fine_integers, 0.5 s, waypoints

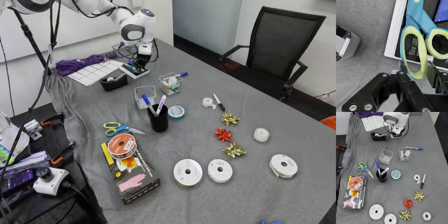R 690 218 57, -10 31 -95, 96 29 -1, 35. Camera 264 -721 618, 40 62 -67, 82 -57 -5
69008,21789,5665,-17032,-22986,-2728,3472

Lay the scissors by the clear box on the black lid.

69290,21020,3792,-17864,-22762,-2681,0
